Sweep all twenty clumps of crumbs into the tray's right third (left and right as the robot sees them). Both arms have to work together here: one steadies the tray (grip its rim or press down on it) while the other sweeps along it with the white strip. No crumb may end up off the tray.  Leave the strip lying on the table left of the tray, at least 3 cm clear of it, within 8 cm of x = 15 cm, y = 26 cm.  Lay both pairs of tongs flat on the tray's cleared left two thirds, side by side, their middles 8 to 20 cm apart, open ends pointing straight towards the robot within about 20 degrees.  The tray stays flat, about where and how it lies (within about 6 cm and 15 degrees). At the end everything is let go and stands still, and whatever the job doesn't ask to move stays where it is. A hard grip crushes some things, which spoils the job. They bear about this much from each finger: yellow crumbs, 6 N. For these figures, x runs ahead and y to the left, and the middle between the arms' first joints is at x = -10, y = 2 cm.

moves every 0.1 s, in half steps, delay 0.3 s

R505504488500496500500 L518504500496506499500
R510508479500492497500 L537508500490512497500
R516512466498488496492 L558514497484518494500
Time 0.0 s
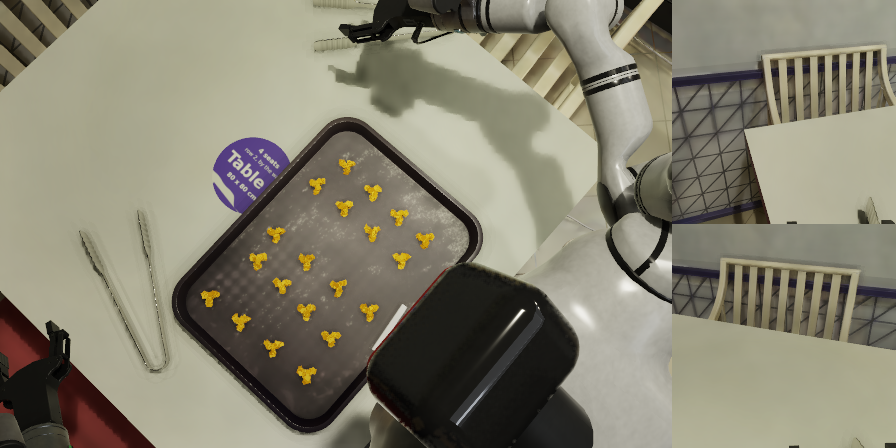C579 R504716373428561533541499591066e582675295 L400712258458556571586499552066e486675187

R518512460500486497492e551490496 L568514495480522493500e485484450
R517512467500490497494e554488499 L554514496484518494500e482482448
R526512472501490496493 L547514488483518496500
R523512467501488496494 L559514490482520493500
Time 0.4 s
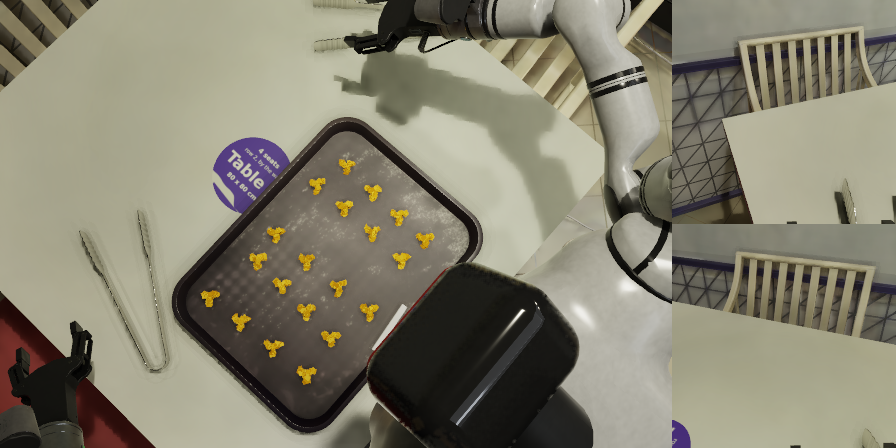C579 R506718366426562527533499594060e585674295 L411713259469564570591499541066e485674184

R517512467500490497500 L555510497485520495500
R516512466498488499494e535488499 L554512496485520495500
R518514460498486496494e541484501 L565514495481522494500e474486481
R522512471500490494500 L554512496484518494500e476486482
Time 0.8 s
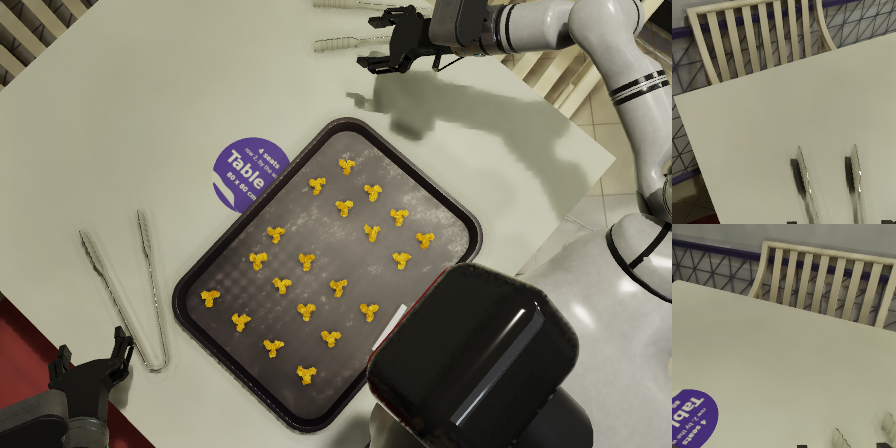C579 R510720360426563522526497596054e593672294 L422716258480572566596500529066e482671178

R519510472500490497494 L551510493483518496500
R518512460500486497494 L562512495481522494500
R519514466500488497500 L557510498485520495500
R517512467500488497493e527486496 L552512495485518495500
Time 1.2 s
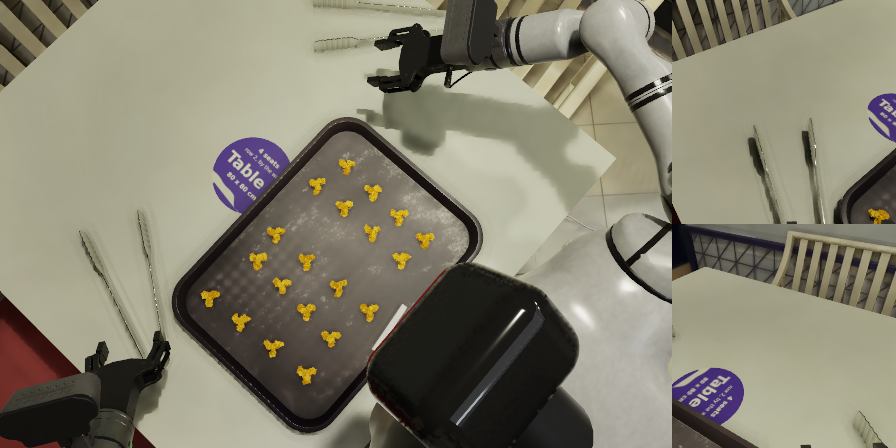C579 R512722354425565516518498598048e597670293 L433718258491579560598498517066e479670176

R520514462498488496494e528486498 L563514494481522494500
R520512470498490496500 L555510497484520494500
R517512467500488497494 L552510497485518495500
R518514460500486497494 L563514494481522494500
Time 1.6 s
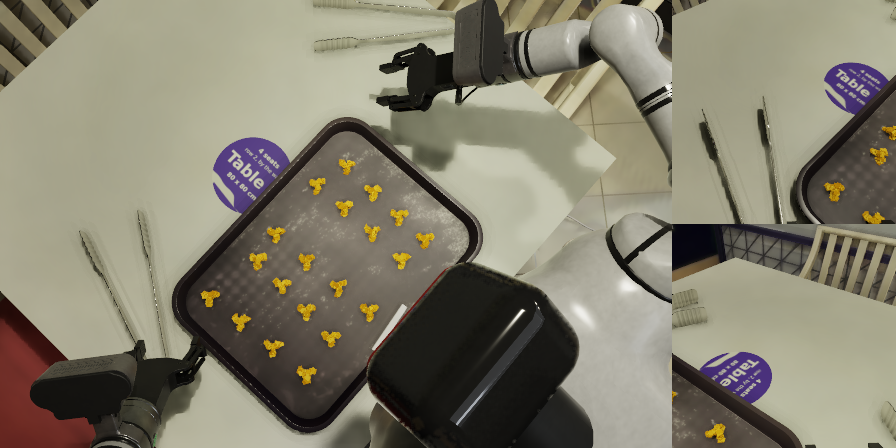C579 R515724346425566508509497600040e601669292 L445721257502586551600495504066e475669177

R517514465498490496500 L555510497485520495500
R519512466498490496494 L554508499487518494500
R519512459500486497494 L565512495482522493500
R517512467500488497500 L554510499487520494500
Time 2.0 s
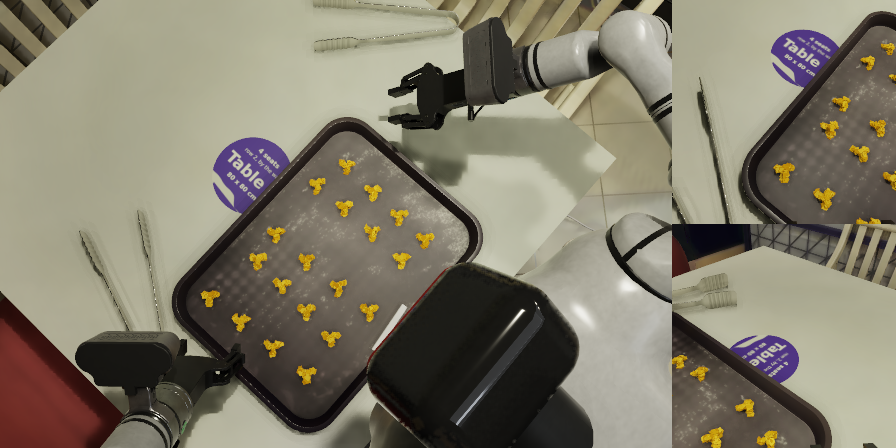C579 R519727339427568501500498600033e604667290 L459723256514591538599490488066e470669182

R516512466500488497493 L551508499485518495494
R518514460500486497494 L563512494481520494494
R517512465498490496500e515490497 L557508498487520494495e478494531
R517512467498490496494e515490497 L554510499487520494500e476490532
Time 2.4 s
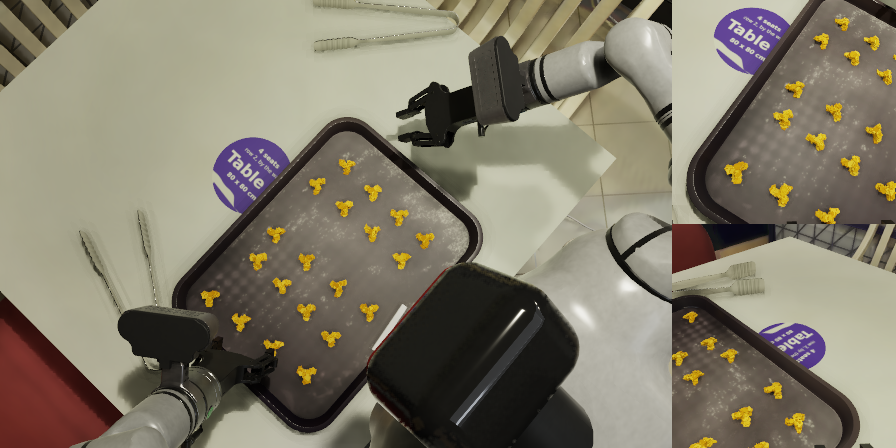C579 R522729332428569495490497599026e606666289 L469726255522594526596484478064e467669188

R520512464500486497494 L559512495482522493500
R519512466500488497500 L554508496485518495500
R519512466498490496494 L557508498487520494495
R518514460498486496494 L565512495482522493495e483488551
